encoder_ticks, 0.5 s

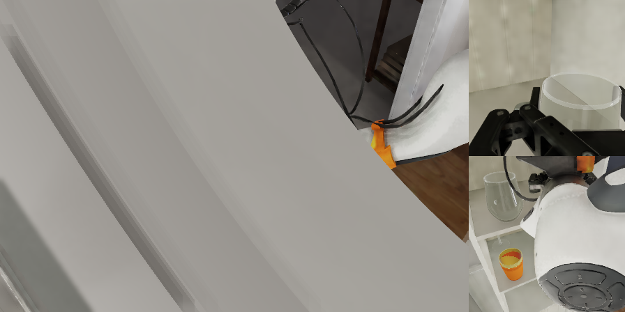R joints 36 -14 -4 -119 -92 106 -75, 600 90 337, 74 -67 -7, -67 -75 2, 75. Camera 76 670 931, 39 -50 -77, -78 -62 0
2457,1890,2000,697,997,3254,1195,75

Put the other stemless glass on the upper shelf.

2450,1898,1997,698,976,3279,1217,36
